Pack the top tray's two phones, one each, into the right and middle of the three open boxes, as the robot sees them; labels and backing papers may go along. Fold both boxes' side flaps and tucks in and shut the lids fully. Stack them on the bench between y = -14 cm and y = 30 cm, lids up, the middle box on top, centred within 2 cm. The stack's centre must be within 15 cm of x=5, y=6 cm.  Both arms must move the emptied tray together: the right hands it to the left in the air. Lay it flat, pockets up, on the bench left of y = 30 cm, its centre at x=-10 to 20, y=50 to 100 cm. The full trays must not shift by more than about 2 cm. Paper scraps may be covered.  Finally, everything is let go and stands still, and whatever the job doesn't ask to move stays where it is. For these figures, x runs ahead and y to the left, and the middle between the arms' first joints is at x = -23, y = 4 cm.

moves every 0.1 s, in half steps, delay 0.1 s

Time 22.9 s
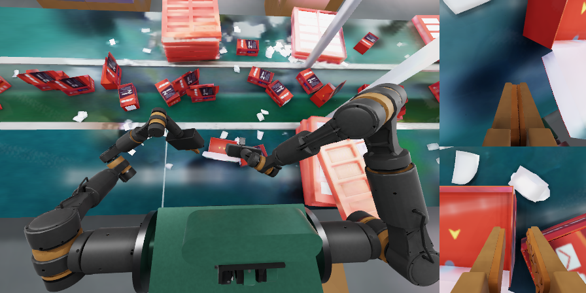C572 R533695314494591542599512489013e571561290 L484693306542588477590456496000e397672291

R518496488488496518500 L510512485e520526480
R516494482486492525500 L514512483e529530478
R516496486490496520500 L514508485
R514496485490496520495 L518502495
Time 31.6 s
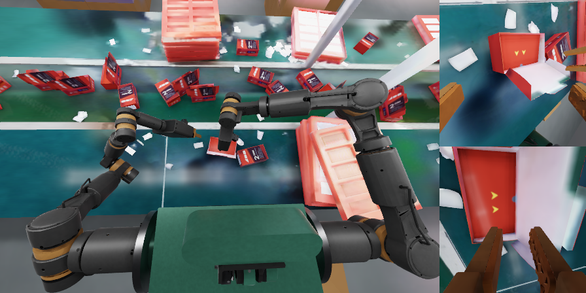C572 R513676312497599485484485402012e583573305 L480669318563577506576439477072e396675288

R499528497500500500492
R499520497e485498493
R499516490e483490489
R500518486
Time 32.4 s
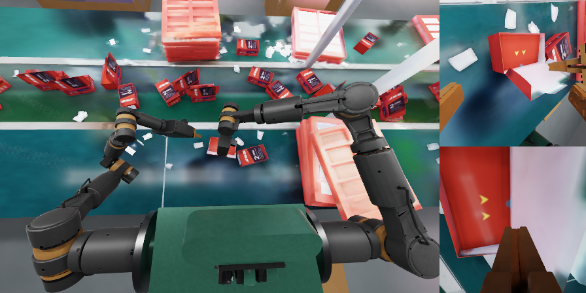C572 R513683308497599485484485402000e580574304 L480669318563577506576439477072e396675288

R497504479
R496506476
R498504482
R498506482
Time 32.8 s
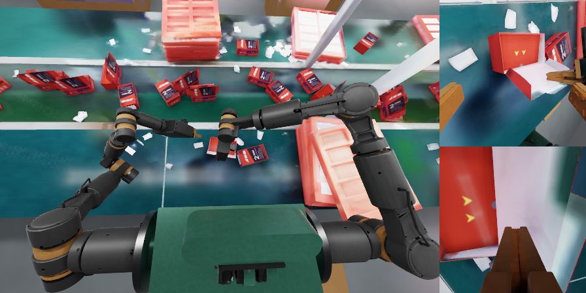C572 R512685304497599485485485402000e578573303 L480669318563577506576439477072e396675288

R496510476
R499508480
R501492498
R501480510
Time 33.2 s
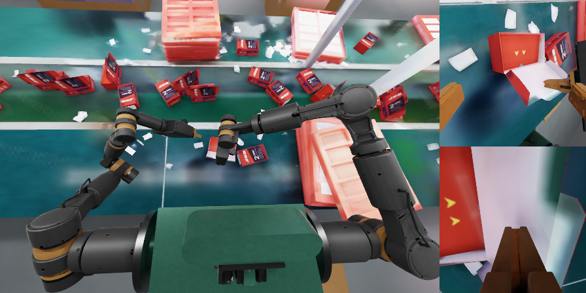C572 R512686300497599485485485402000e577572302 L480669318563577506576439477072e396675288

R500486507
R500486507500500500514
R502478508500498500506
R500484507e500486493
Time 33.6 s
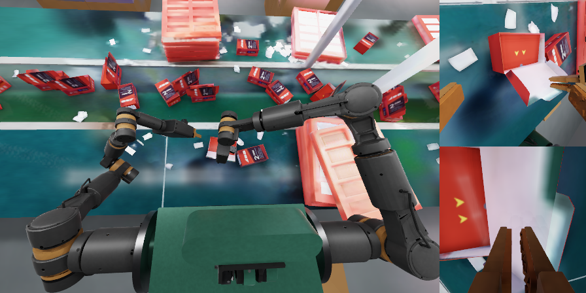C572 R512682301498599485485485402006e578571301 L480669318563577506576439477072e396675288

R500484504500500500506e498484489
R501476503500500500509
R499484502
R499484502500500500511
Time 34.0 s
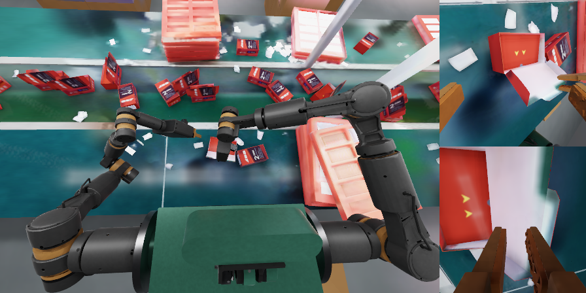C572 R512678302497599485485485402012e578568300 L480669318563577506576439477072e396675288

R500476500500500500511
R500484500
R502484501500500500511
R500476500500500500511e498478484
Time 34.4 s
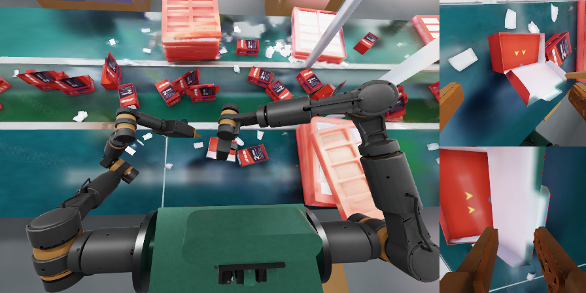C572 R512674302498599485485485402026e579566299 L480669318563577506576439477072e396675288

R499484502e494480484
R501494503
hold
hold
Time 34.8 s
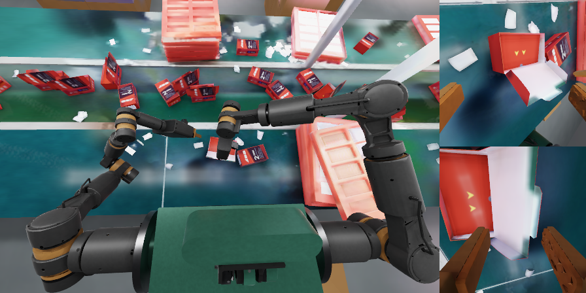C572 R512671302497599485485485402034e579563297 L480669318563577506576439477072e396675288

hold
R500488500500500500509
R500476500500500500509
R499480502
R499480502500500500508
R500474500500500500508e498478482
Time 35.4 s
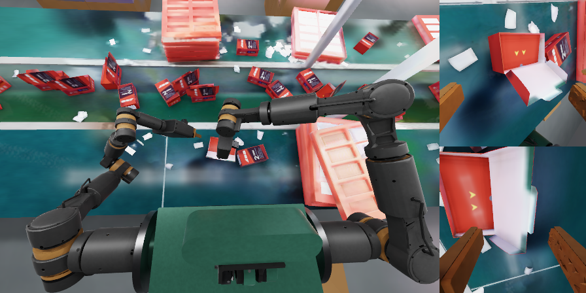C572 R512668302498599485485485402045e579561296 L480669318563577506576439477072e396675288

R500478500e496478481
R501478503503500499509
R499474502500500500509
R499478502
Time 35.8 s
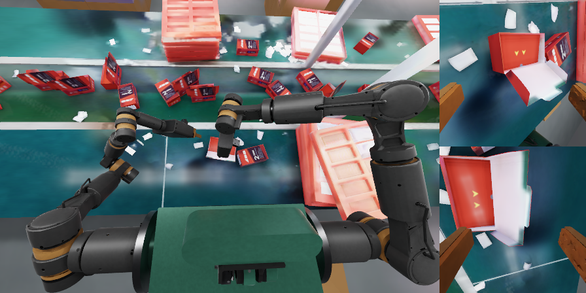C572 R512663302498599485485485402058e579558293 L480669318563577506576439477072e396675288

R500490500
Re495492490
Re494492491
hold
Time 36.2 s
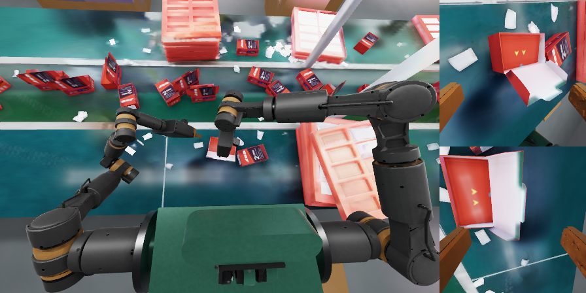C572 R512660302497599484485484402060e580556292 L480669318563577506576439477072e396675288

hold
hold
R512496510503500499500e507494497
R551484535505498496500e533482500
R602468564507494493500e567470500
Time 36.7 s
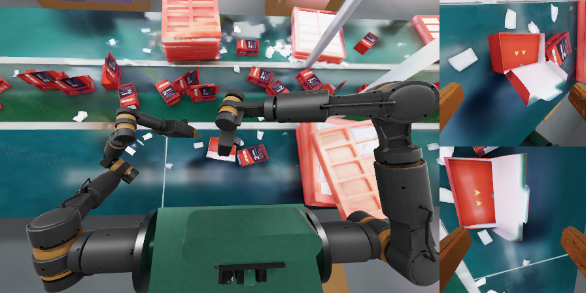C572 R514659304498599486485486402060e582554292 L480669318563577506576439477072e396675288

R645452582511492490500e599458495
R679440580511490490500e622452484
R702434567508490491500e641450470
R711434546504490491500e648456455
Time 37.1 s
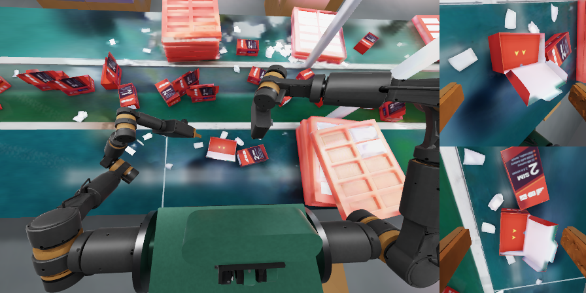C572 R548649320506600493493494400060e604546289 L480669318563577506576439477072e396675288

R708438521501490491500e649468444
R692448498500490496500e645478434
R664460478497490501500e630488432
R632472469496492502500e608498436
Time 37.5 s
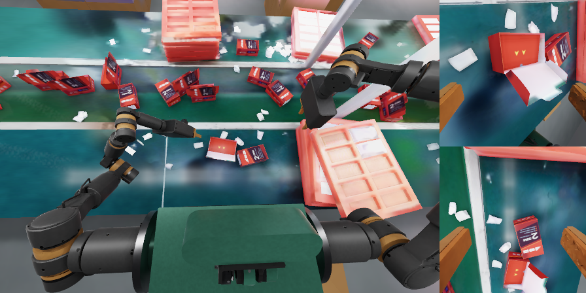C572 R591637323512599495503495400060e634540278 L480669318563577506576439477072e396675288

R597484472497494501500e579504451
R555492481497496501500e545504472
R519498493e517502489
hold
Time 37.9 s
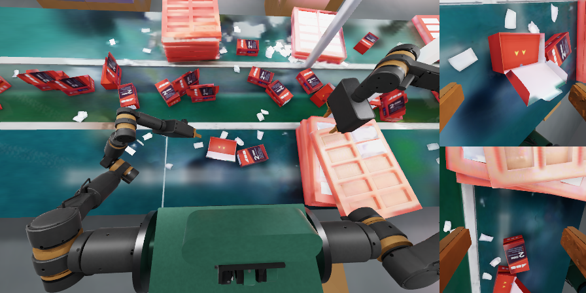C572 R609634319512599493507493401060e649540269 L480669318563577506576439477072e396675288

hold
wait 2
R511500502e509502497
R540504509502498504500e535514490
R576510516503496507500e567528477
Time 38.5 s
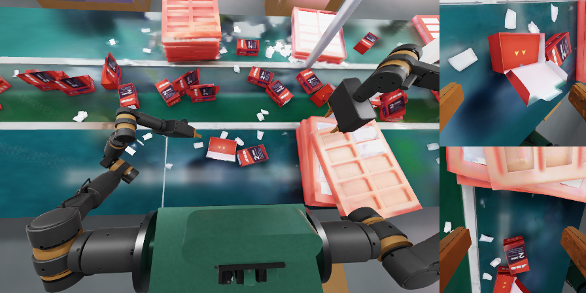C572 R612634319512599494508493401060e652541267 L480669318563577506576439477072e396675288

R609520516505494508500e588542467
R634532510506494509500e605556452
R650544497503496509500e612572437
R656558480503496509500e610582426
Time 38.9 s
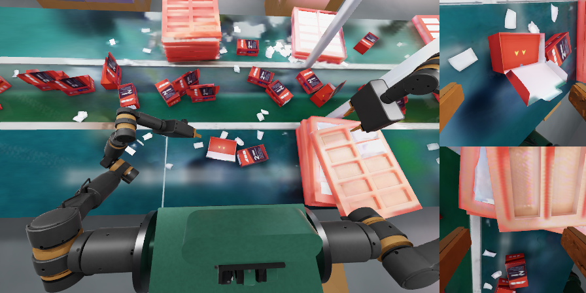C572 R637639323507600499514498401060e671551259 L480669318563577506576439477072e396675288

R650568464503496509500e599588417
R638576449502496508500e584590414
R618576443501496506500e566584417
R592570443500498504500e548574426
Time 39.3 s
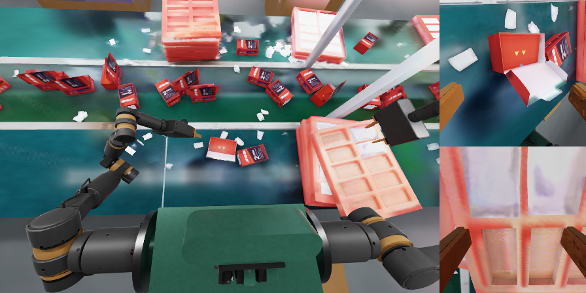C572 R669653315502600501519501402060e690569242 L480669318563577506576439477072e396675288

R565556451500498504500e531556444
R536534471e516534465
R512512489e505512489
hold
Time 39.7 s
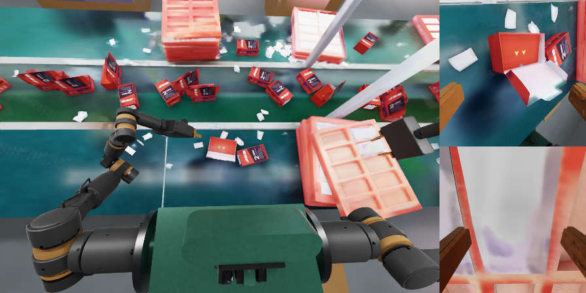C572 R682663306500600501520501402060e697580231 L480669318563577506576439477072e396675288

hold
hold
hold
R502510501
R502522504
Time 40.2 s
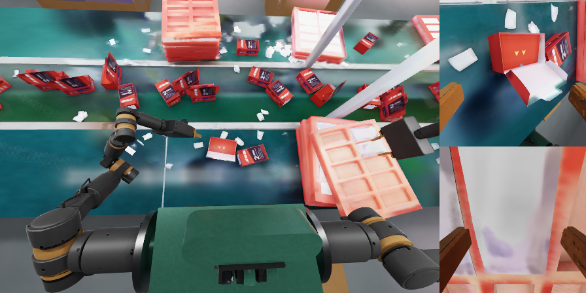C572 R682664306500600501520501402060e697580231 L480669318563577506576439477072e396675288

R503524502498498499500
R503522499
R500512500
R500506500
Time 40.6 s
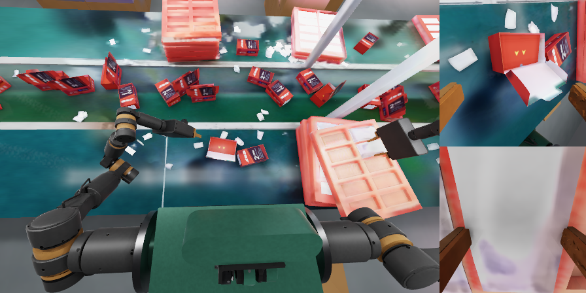C572 R682668307500600501521501402060e697580233 L480669318563577506576439477072e396675288

R500506500
R501504498500500500460
R501500498500500500460
R500500500500500500460
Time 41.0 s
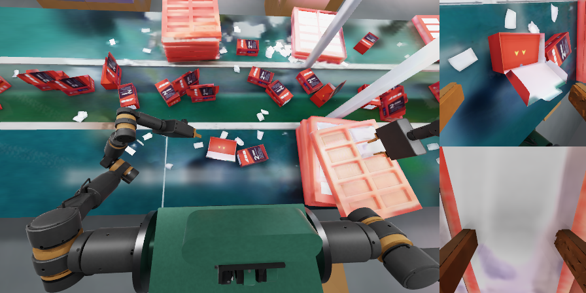C572 R682669307500600501521501402047e697580233 L480669318563577506576439477072e396675288

R500500500500500500460
R500500500500500500460
R500500500500500500460
R500488500
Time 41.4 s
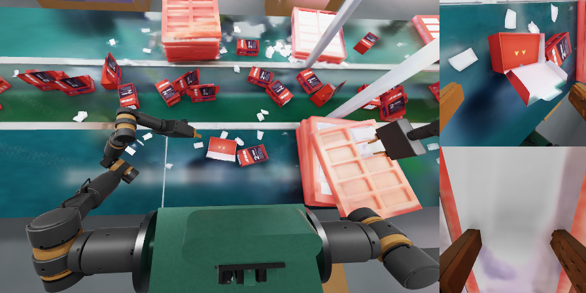C572 R682669307500600501521501402045e697580233 L480669318563577506576439477072e396675288

R500476500
R502484501
R501482503
R500476500
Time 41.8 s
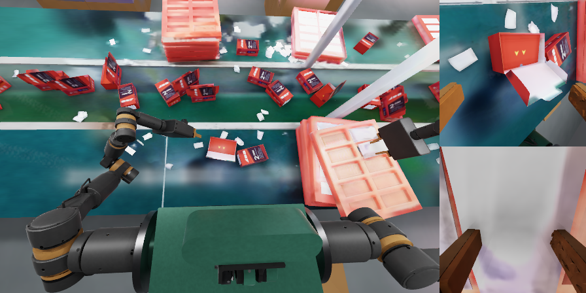C572 R682666306500600500521500402045e697579232 L480669318563577506576439477072e396675288

R499482502
R499482502
R500476500
R501484503
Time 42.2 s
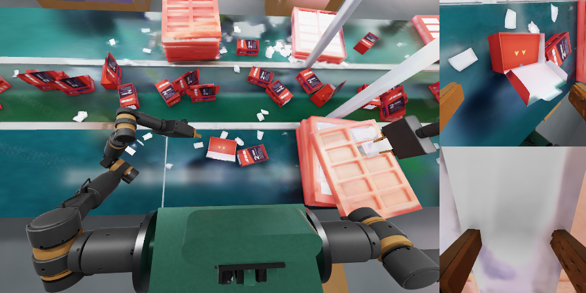C572 R682662306500600500521500402045e697579232 L480669318563577506576439477072e396675288

R501494503
hold
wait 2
R492496505e497494508
R471488515497498501490e488474530
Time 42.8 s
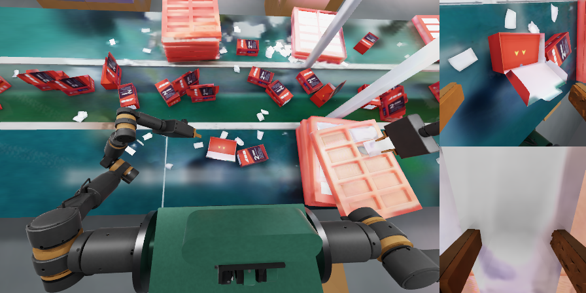C572 R682660307500600500521500402044e696577233 L480669318563577506576439477072e396675288

R443478530491498499490e472452561
R416472541489496495490e452434588
R391474544487494494490e434424602
R370478539484494495490e413422613
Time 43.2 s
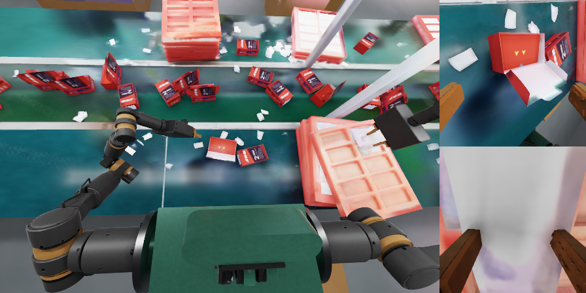C572 R667655313501600494523494403044e688567246 L480669318563577506576439477072e396675288

R356486531483496494490e394428615
R352496519482496491490e382440612
R354506505484494492490e376452599
R364512493484496492490e379464584
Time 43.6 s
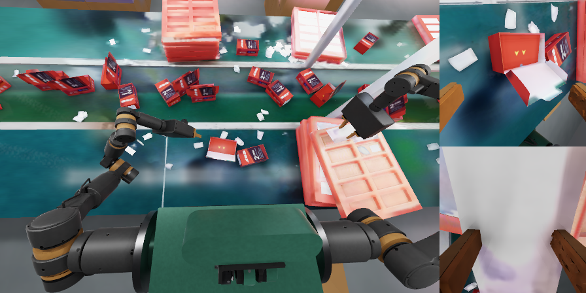C572 R635653318506598481525480405044e666553270 L480669318563577506576439477072e396675288

R386514485487498491490e393478566
R414514485490498493490e416488545
R450510489493498496490e450494525
R483504496e482498510
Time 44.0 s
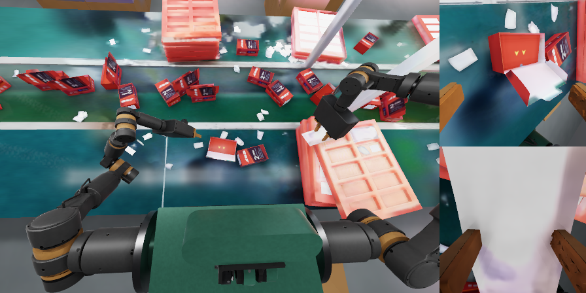C572 R613656316510596472525470408044e646548282 L480669318563577506576439477072e396675288

hold
hold
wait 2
R492502505e493500503
R473510516504506498490e471500515
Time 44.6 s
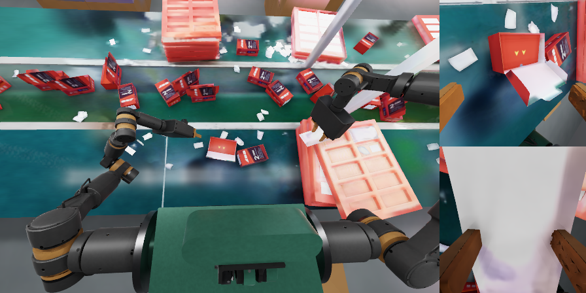C572 R611656316511595472525470408044e642548284 L480669318563577506576439477072e396675288

R444520531508512495490e443502530
R417528539509514494490e415508540
R391538544510516492490e391514546
R366548542512518493490e372522546
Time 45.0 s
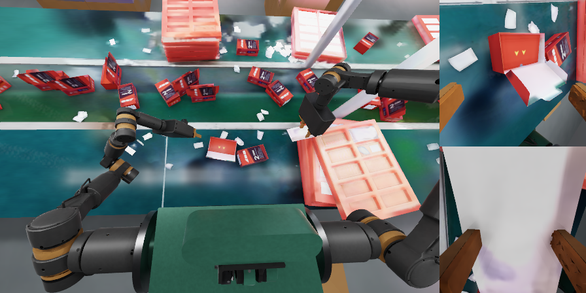C572 R597661323512596476514474404044e628549290 L480669318563577506576439477072e396675288

R345558533514518497490e361530538
R329564520514518500490e354538527
R317566503512518503490e353546514
R315566485510516507490e360548502
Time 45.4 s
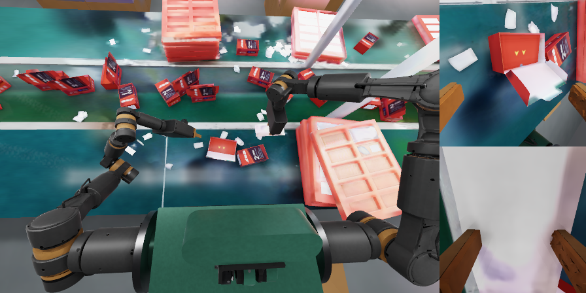C572 R562674329510598484498485401044e599556298 L480669318563577506576439477072e396675288

R323562468509514508490e372548491
R339554458506512509490e389546483
R364542452502510508490e409538479
R399530458500508507490e435528479
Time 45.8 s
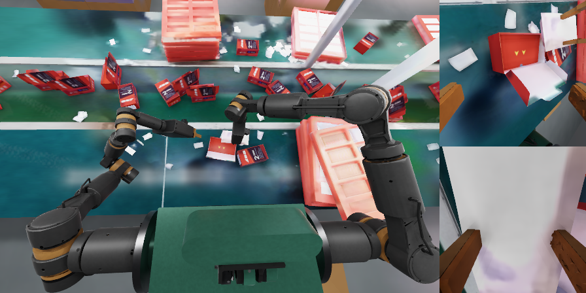C572 R525686322502599489487490401044e574566296 L480669318563577506576439477072e396675288

R441518474501504506490e464516486
R480506490e487504494
hold
hold
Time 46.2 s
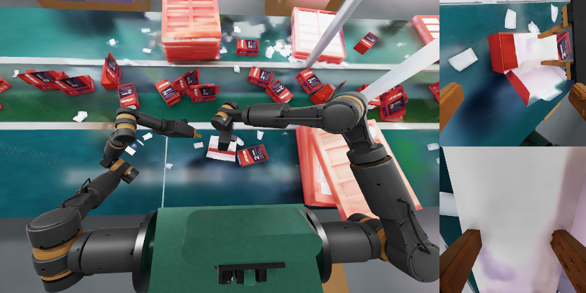C572 R514689317498599489484489402044e566569294 L480669318563577506576439477072e396675288

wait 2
R500512500
R500524500
R501520498
R500520500
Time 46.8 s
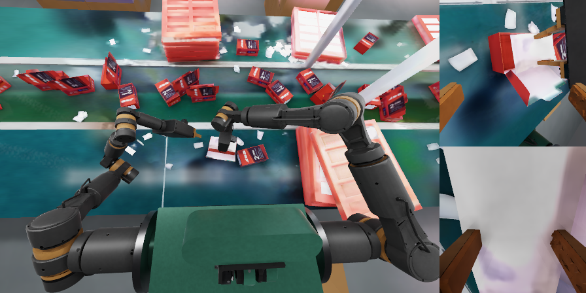C572 R514692317497599489484489402044e566571294 L480669318563577506576439477072e396675288

R500526500e505524518
R501520498e508520517
R499520497
R498524499
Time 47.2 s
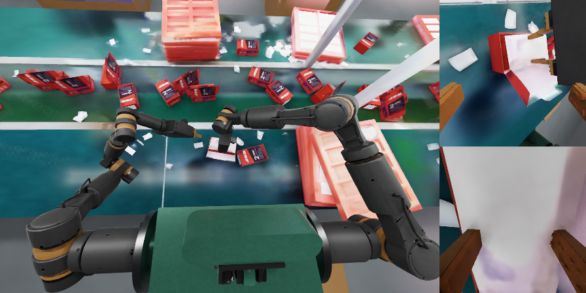C572 R514697317498599490484489402044e566575297 L480669318563577506576439477072e396675288

R500518500
R500510500
R499506497
R500506500
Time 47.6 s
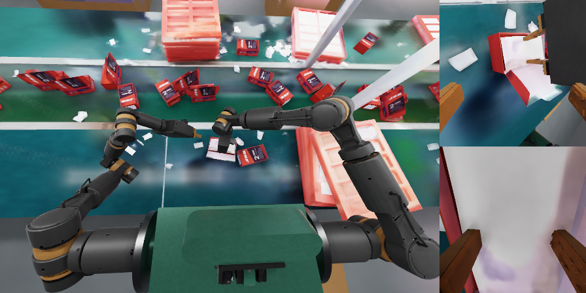C572 R514700317497599489484489402044e565577297 L480669318563577506576439477072e396675288

R500504500500500500514
R500502500500500500509
R500490500500500500506
R500476500
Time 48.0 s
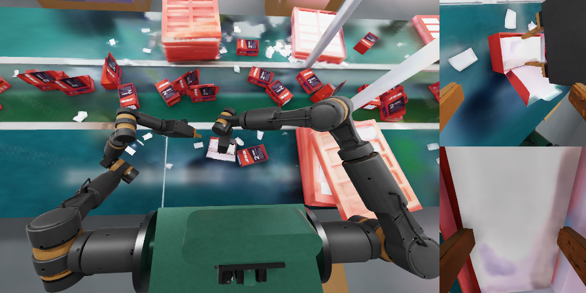C572 R514700317498599489484489402054e565577297 L480669318563577506576439477072e396675288

R499482502
R500484500
R500476500
R499482502
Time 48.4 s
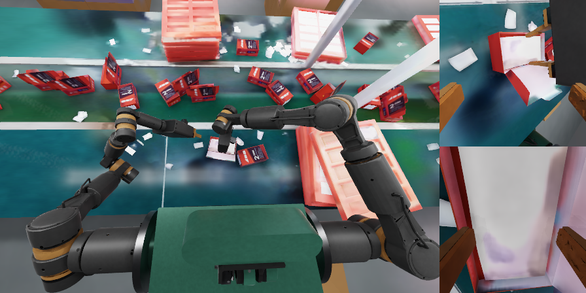C572 R514696318498599490484490402054e566574297 L480669318563577506576439477072e396675288

R500482500500500500492
R500476500500500500492
R500484500
R500482500500500500493
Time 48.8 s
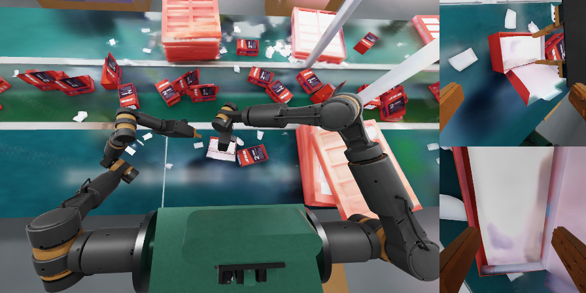C572 R514692318498599490483490402047e567572296 L480669318563577506576439477072e396675288

R500474500500500500493
R499484502
R502484501500500500493
R500476500500500500493
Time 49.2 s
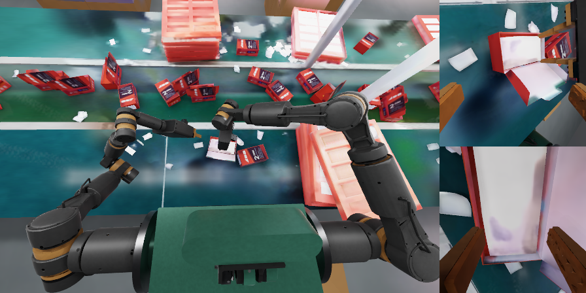C572 R514688318498599490483490402039e568569295 L480669318563577506576439477072e396675288

R499482502
R500494500
hold
Re506504506
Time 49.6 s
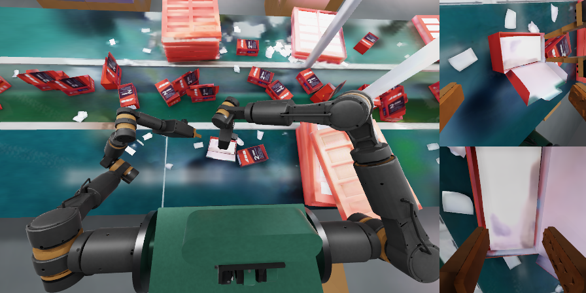C572 R514685318498599490483490402035e569567294 L480669318563577506576439477072e396675288

Re507504507
hold
hold
hold
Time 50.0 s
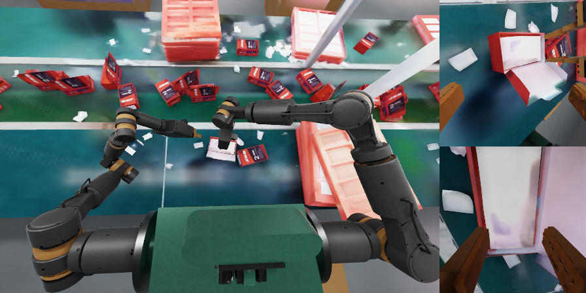C572 R514685318497599490484490402035e570567294 L480669318563577506576439477072e396675288

R497496493499500502500e506496502
R494486472499500509500e519476496
R490472449498502518500e535454490
R491460430496502521500e544444483
R491456425496502521500e546442480
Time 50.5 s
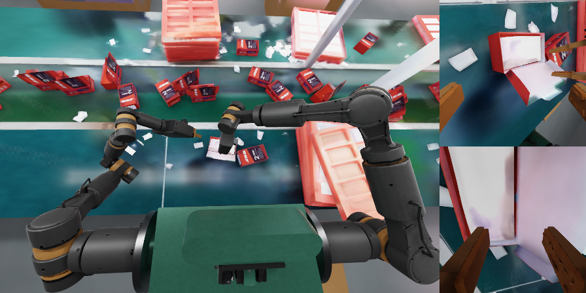C572 R512681309488599488484487402035e574561293 L480669318563577506576439477072e396675288

R494460429497502519500e539452480
R496472455499502513500e529468485
R501488484e510490495
hold
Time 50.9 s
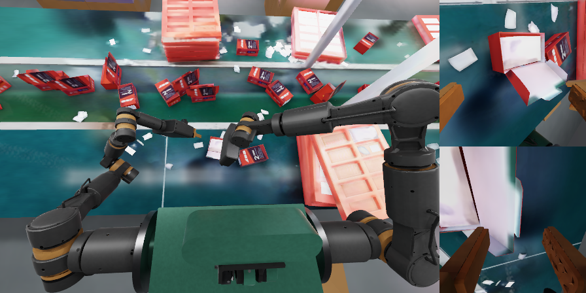C572 R511674297476596486485483403035e581553289 L480669318563577506576439477072e396675288

hold
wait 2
L503500507e502500501
L504500527500496500500e507496507
L508500550502490501500e513490513
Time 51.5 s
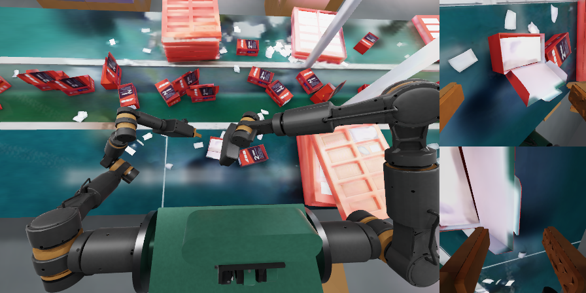C572 R511674297476596486485482403035e582552289 L481669319563577506576439478072e397675288

L511500574502486504500e520482520
L514500592502484504500e529476526
L513498609504482505500e532472528
L509500618505480508500e536466533
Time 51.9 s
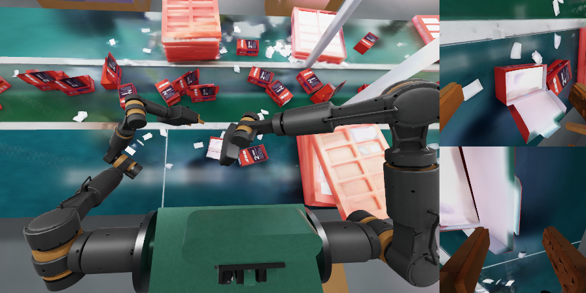C572 R511674297476596486485482403035e582552289 L483669337560579514580442486072e402671293

L508500624506478509500e540462533
L502502625505478510500e543458533
L497502622504478512500e545452534
L492504619505480515500e546448532
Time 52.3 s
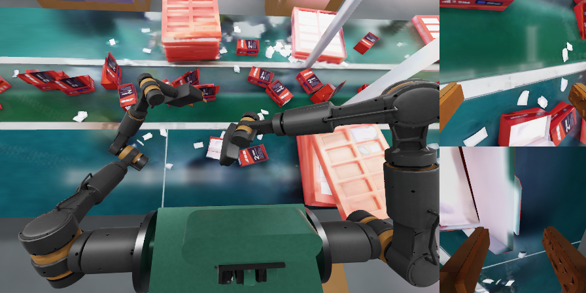C572 R511674297476596486485482403035e582552289 L484670365550582527586448498072e411662300

L489504609506482516500e548446529
L486504596505484518500e547446526
L482506583504486519500e547442523
L481506573503490521500e545442519
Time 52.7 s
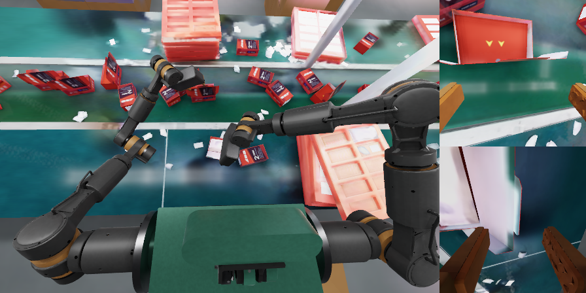C572 R511674297476596486485482403035e582552289 L480672388535587536591460508072e421651306

L482506560501492520500e544442517
L484502547501494520500e540448512
L484504535501496520500e535454508
L487502527502496516500e530462505
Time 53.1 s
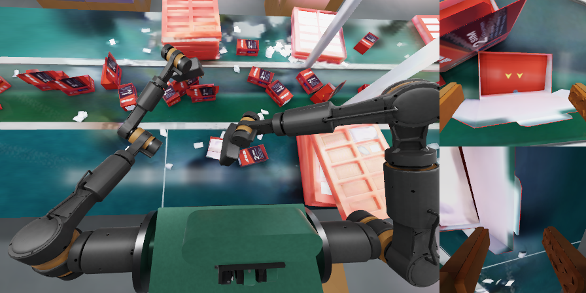C572 R511674297476596486485482403035e582552289 L476674401518590539596475513072e429639309

L488502518501498513500e524470504
L492502512499500509500e518476502
L496500507e511484502
Le503496499
